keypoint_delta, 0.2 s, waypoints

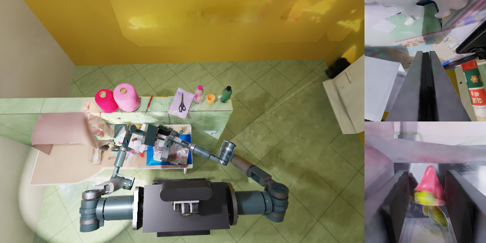R -131 1353 328, -19 98 4, 21 0 98, 27. L -150 1339 423, 75 65 -6, 17 -11 98, 0. Camera 1379, 0 92 39, 100 0 0

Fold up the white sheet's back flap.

R503503501501500503499500494 L520502494500500497500500497
